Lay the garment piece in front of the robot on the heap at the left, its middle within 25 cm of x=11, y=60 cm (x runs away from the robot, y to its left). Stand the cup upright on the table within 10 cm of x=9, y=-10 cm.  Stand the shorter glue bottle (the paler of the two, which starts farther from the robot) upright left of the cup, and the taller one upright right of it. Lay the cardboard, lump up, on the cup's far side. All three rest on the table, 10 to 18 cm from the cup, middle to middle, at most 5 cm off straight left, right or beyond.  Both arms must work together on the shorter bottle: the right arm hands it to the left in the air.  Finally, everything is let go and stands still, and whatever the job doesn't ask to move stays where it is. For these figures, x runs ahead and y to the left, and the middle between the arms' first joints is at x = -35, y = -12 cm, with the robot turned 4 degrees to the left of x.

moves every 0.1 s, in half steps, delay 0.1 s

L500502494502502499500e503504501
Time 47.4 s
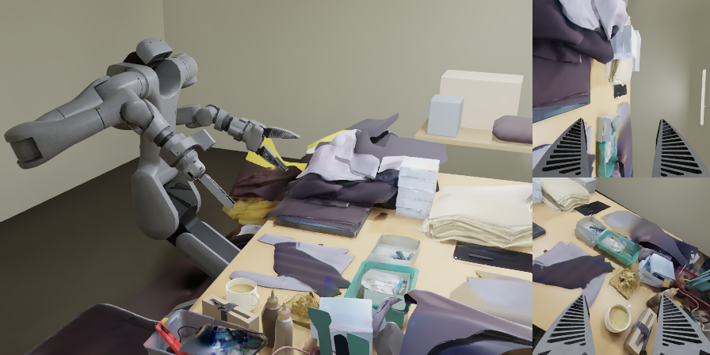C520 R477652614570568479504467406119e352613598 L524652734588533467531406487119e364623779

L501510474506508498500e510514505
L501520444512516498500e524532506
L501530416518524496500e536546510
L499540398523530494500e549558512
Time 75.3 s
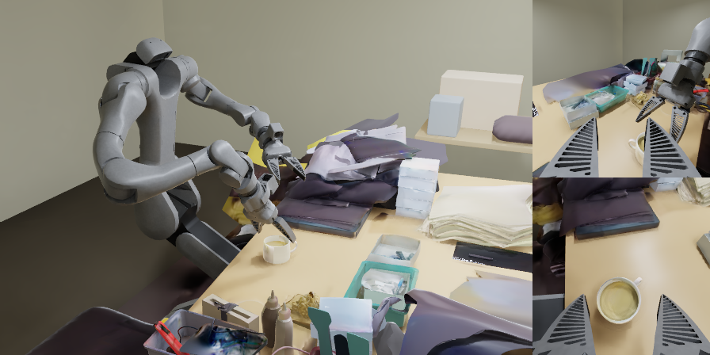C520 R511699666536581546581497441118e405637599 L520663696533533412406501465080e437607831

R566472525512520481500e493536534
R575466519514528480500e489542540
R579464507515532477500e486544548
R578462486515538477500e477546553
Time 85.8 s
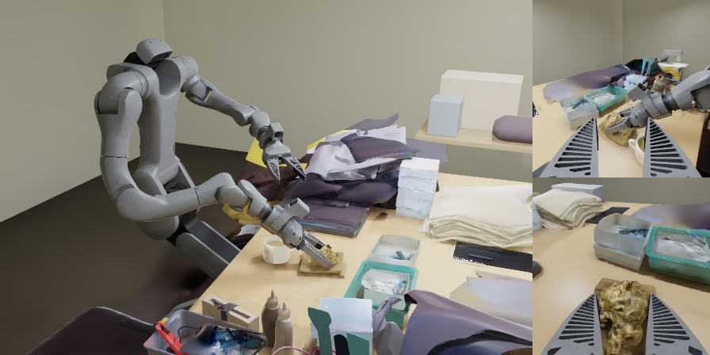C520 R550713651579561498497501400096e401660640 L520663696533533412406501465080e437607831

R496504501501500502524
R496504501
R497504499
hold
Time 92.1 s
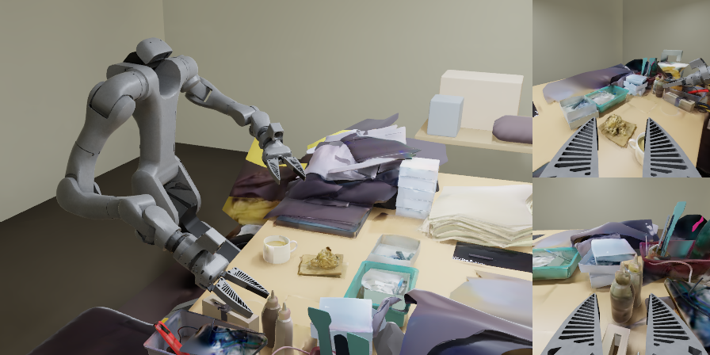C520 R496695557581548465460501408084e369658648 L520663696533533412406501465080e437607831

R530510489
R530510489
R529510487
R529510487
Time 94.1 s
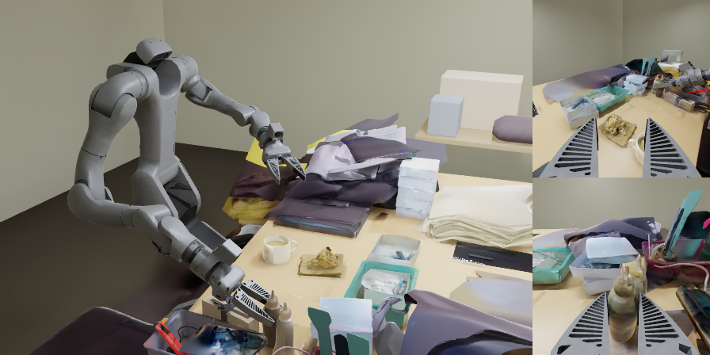C520 R507700552581547465460501409050e378659643 L520663696533533412406501465080e437607831

R501476504500500500504
R501470504
R500468500
R500478500
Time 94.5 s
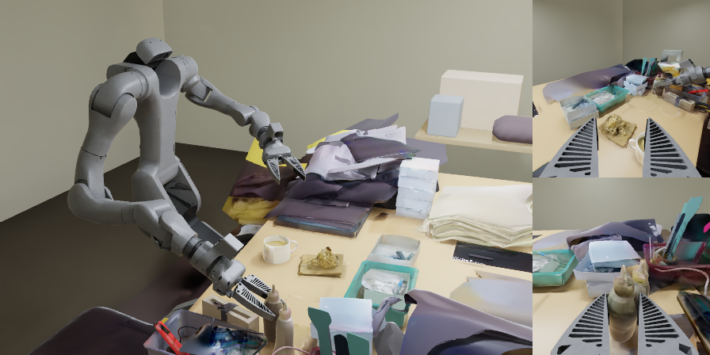C520 R507695554581548465460501408050e378659643 L520663696533533412406501465080e437607831

R503480503
R506478511
R508474516
R509480518
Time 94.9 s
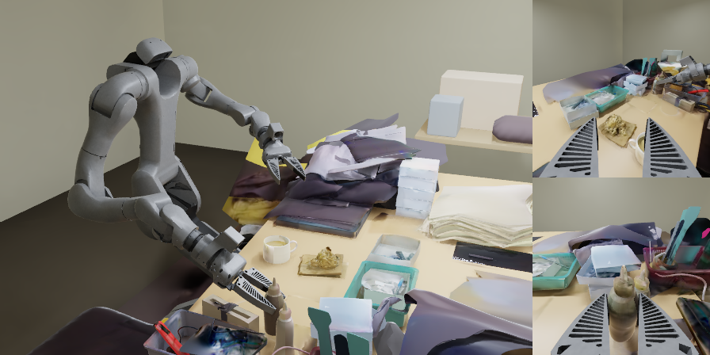C520 R508691556581548465460500409050e378660643 L520663696533533412406501465080e437607831

R506488511
R504496505
hold
hold
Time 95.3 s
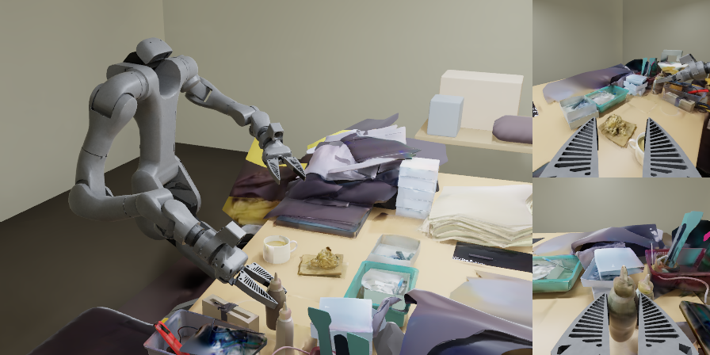C520 R508690557581547465460501409050e377659644 L520663696533533412406501465080e437607831

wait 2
R504500518500494500500e492498503
R510500569497480499500e471496508
R510504637496460499500e440488516
R498510694496444499500e418480521
R478516736496436501500e406472524
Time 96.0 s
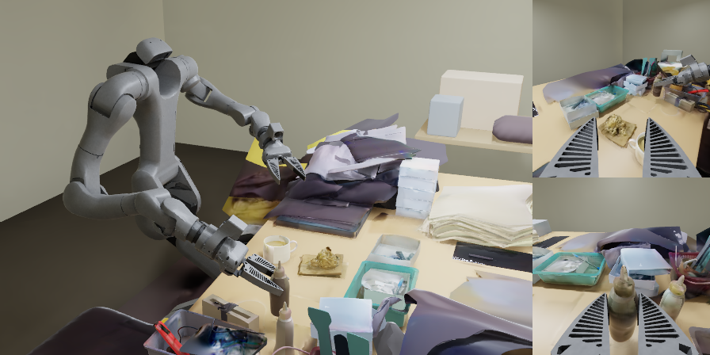C520 R511690582588546485484500401050e369657646 L520663696533533412406501465080e437607831

R455518755499432503500e405466524
R433516744501436504500e412462521
R430514698501448504500e430466517
R446510626501466502500e453476511
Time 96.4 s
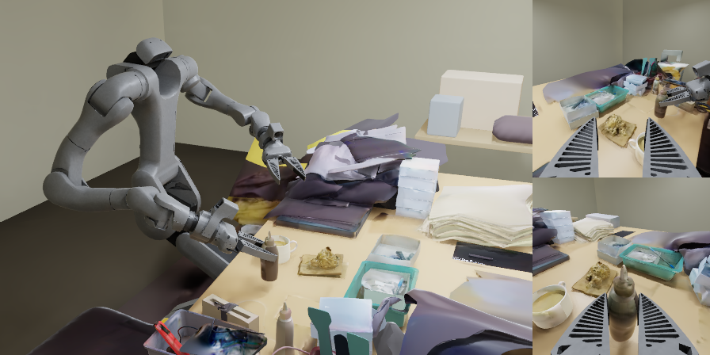C520 R501692631585547524527501404050e355652650 L520663696533533412406501465080e437607831

R474506550501486502500e478488504
R490502512
R495502504
R494504502
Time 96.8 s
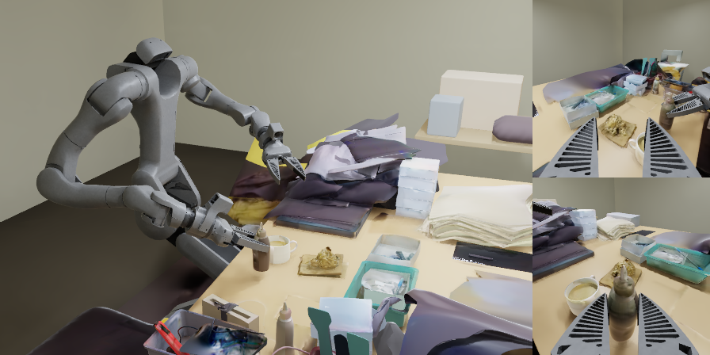C520 R499692637583547529533501405050e351650651 L520663696533533412406501465080e437607831

R496504501
R496504501
R496504501
hold
hold
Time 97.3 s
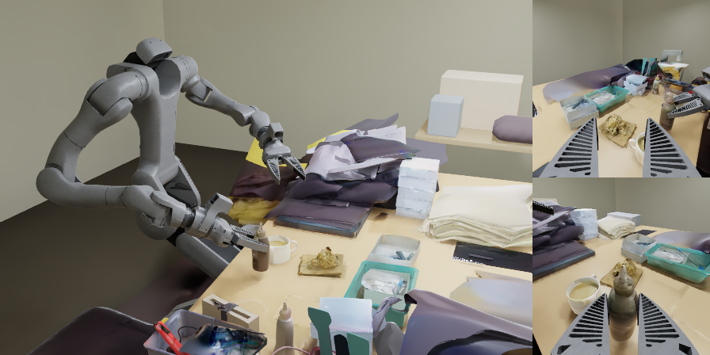C520 R498693637583547530533501406050e351650651 L520663696533533412406501465080e437607831

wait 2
R499512498
R500524500
R501526502
R504520499
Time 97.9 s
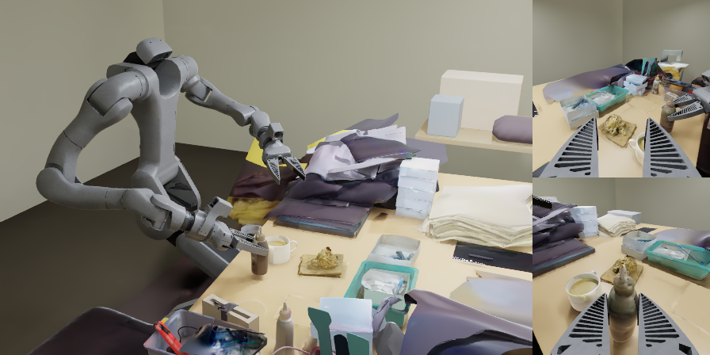C520 R497697637582548530534501406050e351650651 L520663696533533412406501465080e437607831

R506516498
R506506498499502498534
R506498498499502498534
R504496501499500498520
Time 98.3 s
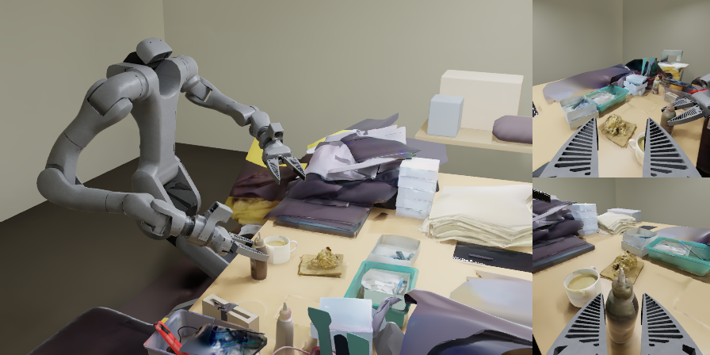C520 R497700637583548530533501406072e351650651 L520663696533533412406501465080e437607831

R504496501
R504498501
hold
R504498499
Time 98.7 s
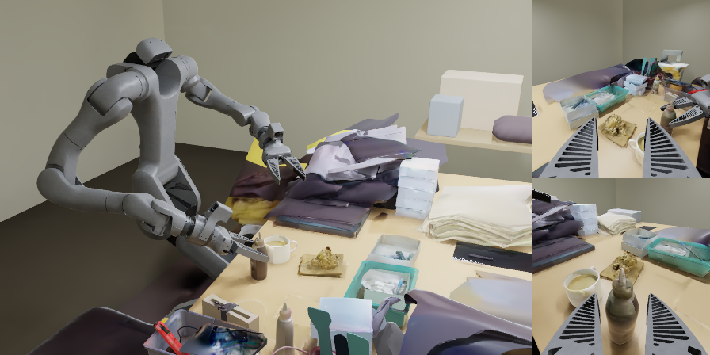C520 R498699637583548530533501406082e351650652 L520663696533533412406501465080e437607831

R492492495
R480490492
R474488493
R475490496
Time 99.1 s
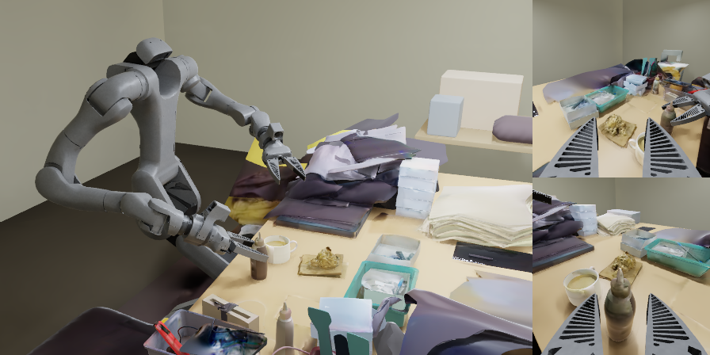C520 R495698636583548529533500406082e349649652 L520663696533533412406501465080e437607831

R477490496
R482492498
R480488499
R477482496
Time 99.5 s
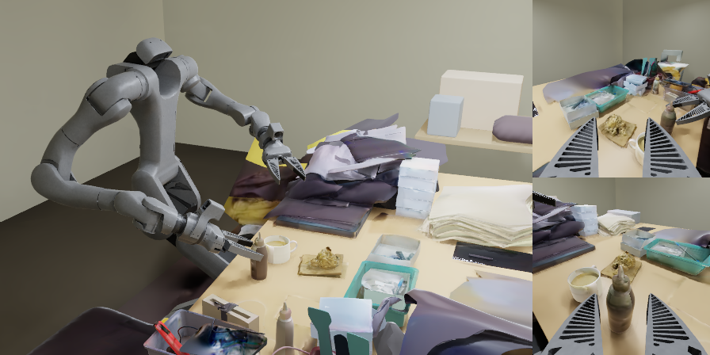C520 R492696634583548529533500406082e346647652 L520663696533533412406501465080e437607831

R475480494
R475480496
R475480496
R475480496
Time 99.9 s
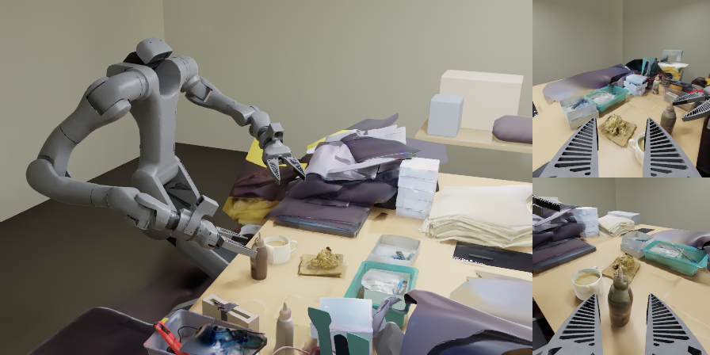C520 R488693633583548529533500406082e343645653 L520663696533533412406501465080e437607831

R482486498
R492496501
R496498501
hold
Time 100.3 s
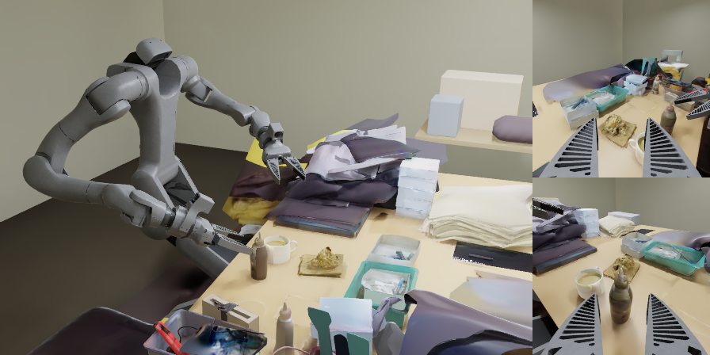C520 R485690632583548529533500406082e342644653 L520663696533533412406501465080e437607831

hold
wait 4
R510502475499508498500e508506504
R538502405495526498500e533524503
R564498315493550498500e568548499
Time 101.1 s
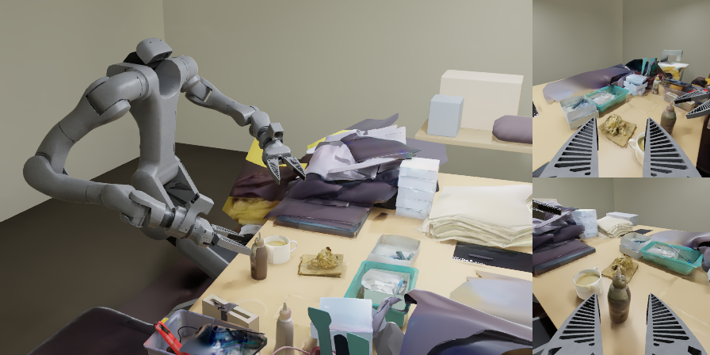C520 R488691625585547523526499404082e346646653 L520663696533533412406501465080e437607831

R572492248494568496500e600562495
R558488228496576495500e619562493
R535488240501576497500e629556491
R513490280506568498500e626542490
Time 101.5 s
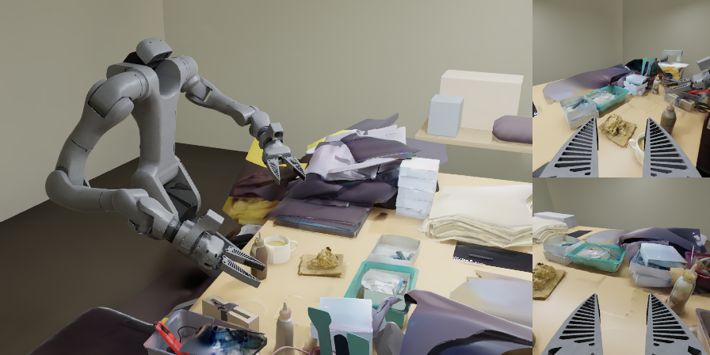C520 R497690573585546477476497403082e363656653 L520663696533533412406501465080e437607831

R501494338508552497500e605528491
R500498406506532498500e570514494
R501500461502514499500e533506497
R500500489
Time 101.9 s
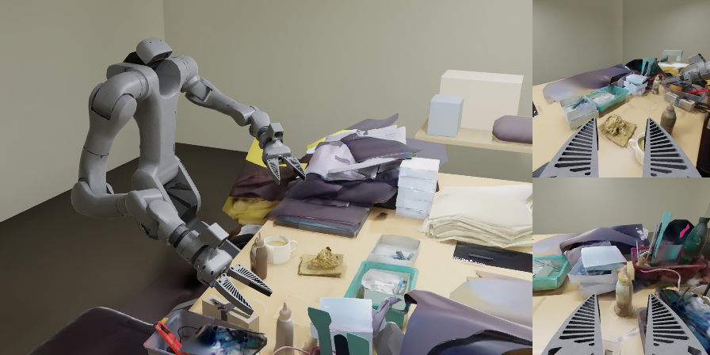C520 R497689551578546458452501412082e378660652 L520663696533533412406501465080e437607831

R498502494
R498502494
R498502494
R498502494
R499502496
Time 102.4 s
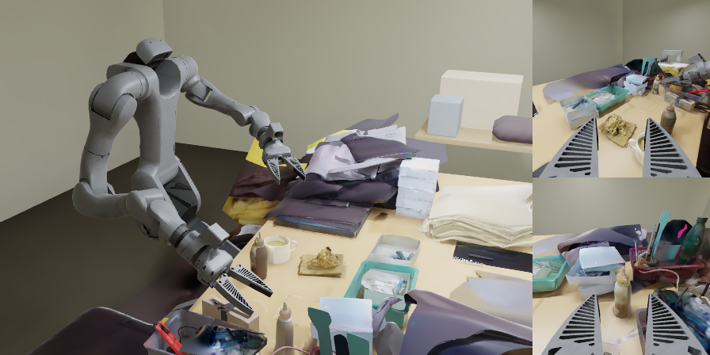C520 R497689551578547458452501412082e379660652 L520663696533533412406501465080e437607831

hold
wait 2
R511506496501500502495
R520512491501500502495
R526512490
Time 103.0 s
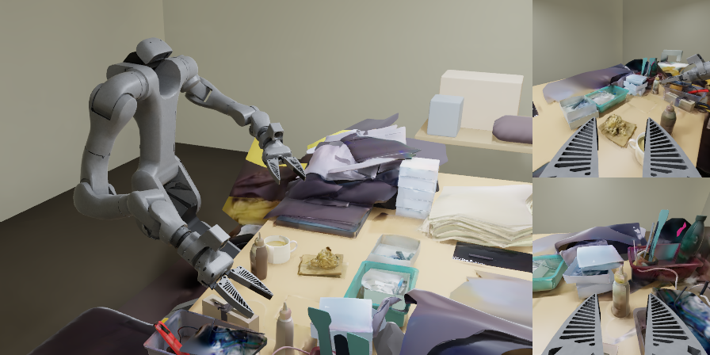C520 R498691549577548457451501413078e381661651 L520663696533533412406501465080e437607831

R526510489
R524504491
R524504491
R526506489
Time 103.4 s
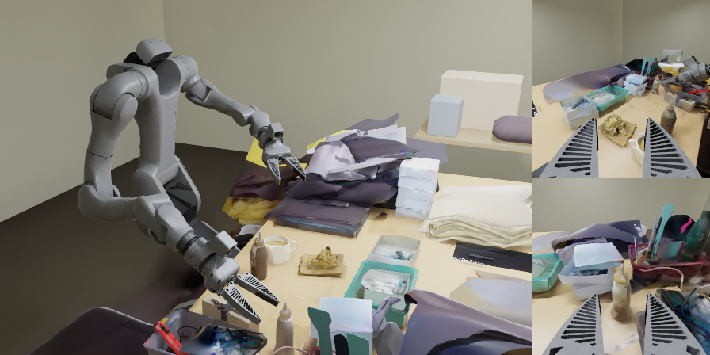C520 R502694547577548458451501413078e384661649 L520663696533533412406501465080e437607831

R527506488
R529506487
R529506487
R527506488
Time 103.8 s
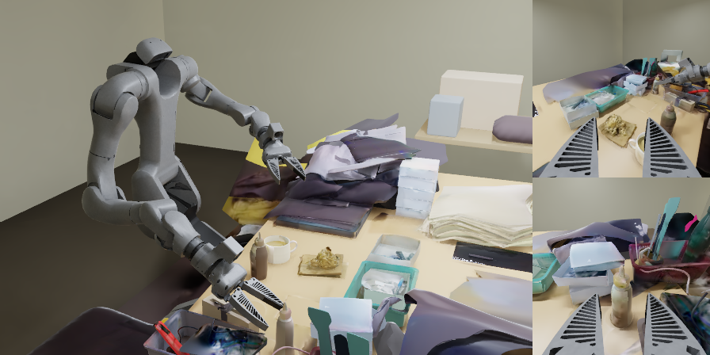C520 R507697545577548458451501413078e388661646 L520663696533533412406501465080e437607831

R527506488
R529508487
R529508487
R524504491
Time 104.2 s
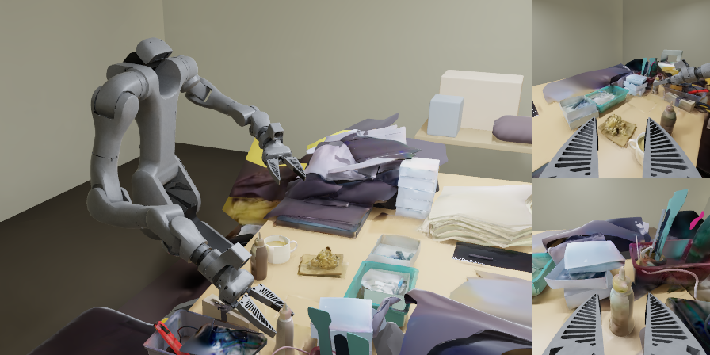C520 R512700542577548458451501413078e392661644 L520663696533533412406501465080e437607831

R515496495499498498494
R508494499499498498494
R504494501499498498488
R505494502499498498488
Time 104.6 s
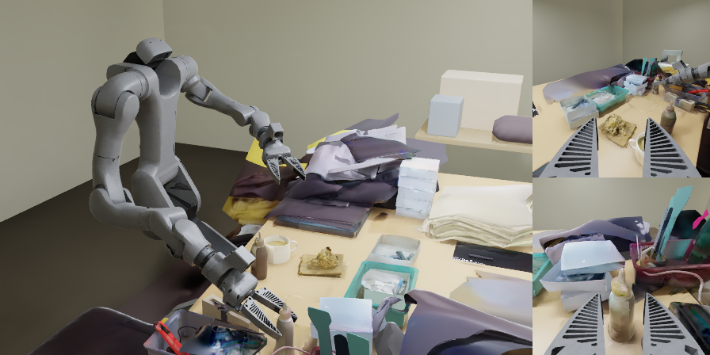C520 R513700542577548458451501413067e394661643 L520663696533533412406501465080e437607831

R503494503499498498488
R503494501499498498488
R503496501499500498488
R500500500500500500488
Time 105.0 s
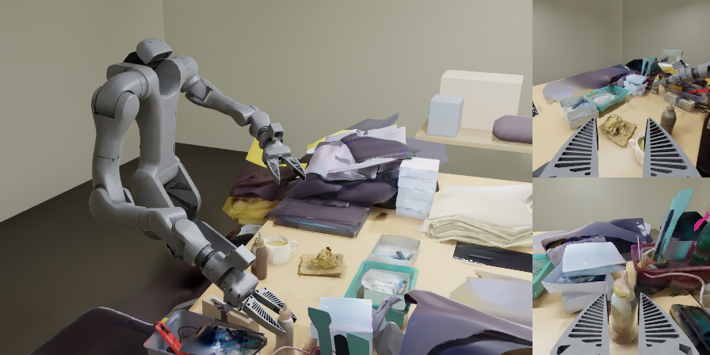C520 R514699542578547458452501412051e394661643 L520663696533533412406501465080e437607831

R498500501500500500488
R498500501500500500488
R500500500500500500494
R500500500500500500494
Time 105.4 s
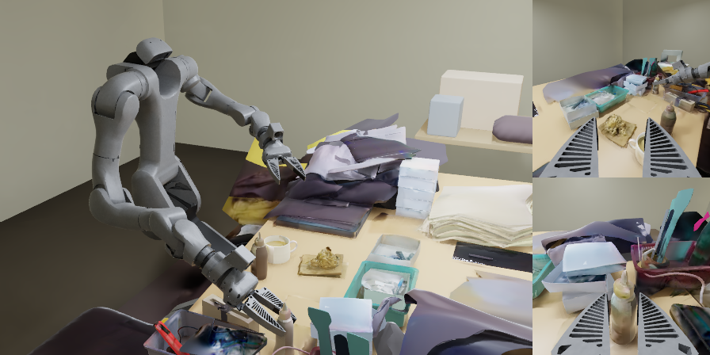C520 R513700542577547458452501412049e393661643 L520663696533533412406501465080e437607831

R501488502500500500494
R499476503500500500504
R497470503
R496470501
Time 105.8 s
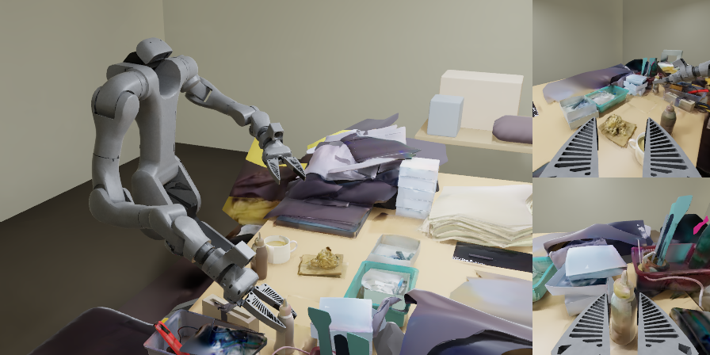C520 R514696542578547458452501412049e393661643 L520663696533533412406501465080e437607831

R496472501
R496472501
R497470503
R498480501
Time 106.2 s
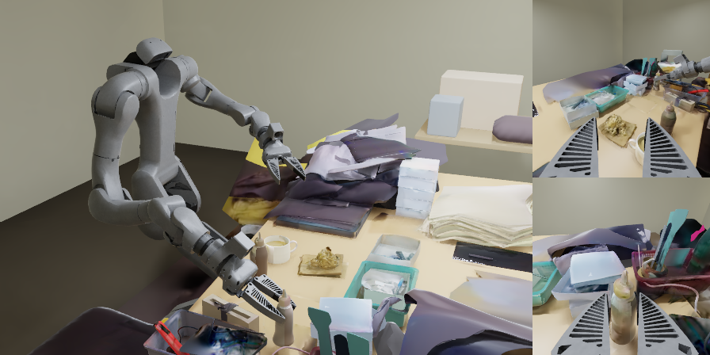C520 R513690543578547458452501412049e393661643 L520663696533533412406501465080e437607831

R498482505
R493480511
R493478515
R491482516
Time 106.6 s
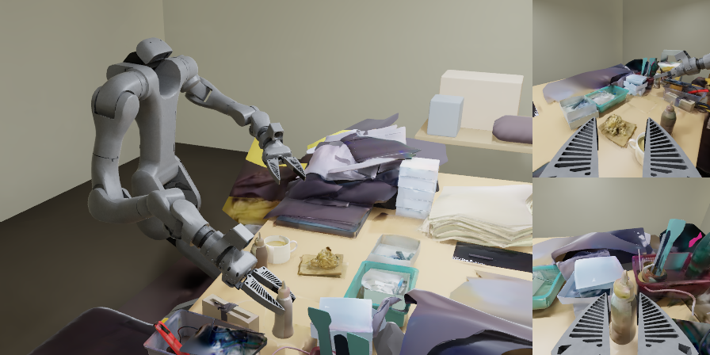C520 R512686545578547458452501412049e393661643 L520663696533533412406501465080e437607831

R491480516
R489480517
R490480519
R493490511
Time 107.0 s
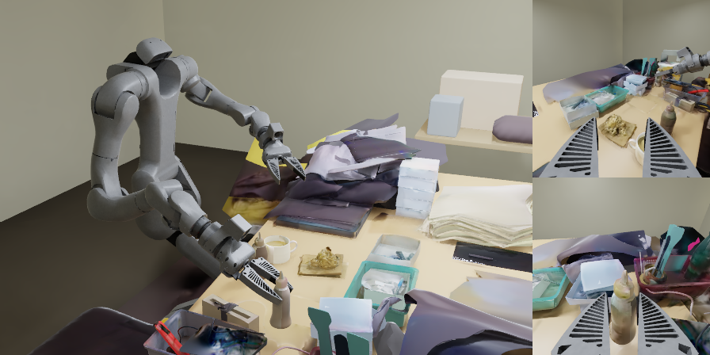C520 R511681549578547458452501412049e392661644 L520663696533533412406501465080e437607831

R497500503
R497504499
R497504499
R497504499
R497504499
R498504501
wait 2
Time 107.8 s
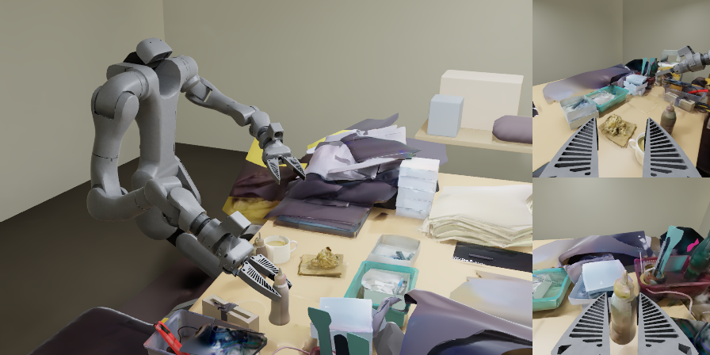C520 R511681549578547458452501412049e392661645 L520663696533533412406501465080e437607831

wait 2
R512498517500496500500e503500501
R546490566500482500500e508500505
R587478634499464498500e516500509
R612462691499450496500e523500511
